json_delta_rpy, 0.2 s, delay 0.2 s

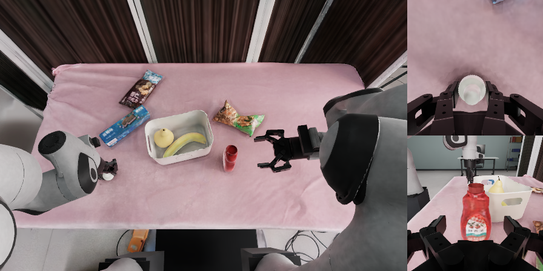R 388 -213 126, -1 98 -21, 100 0 -1, 84. L 356 342 24, 0 0 -100, 35 -94 0, 36. Camera 136 -40 864, 40 1 -92, -3 -100 -3

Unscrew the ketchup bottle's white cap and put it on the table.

{"right": {"grip": 1.00}, "left": {"position": {"x": 0.0, "y": 0.2, "z": 27.5}, "rotation": {"roll": 0.1, "pitch": -0.2, "yaw": 0.2}, "grip": 0.71}}
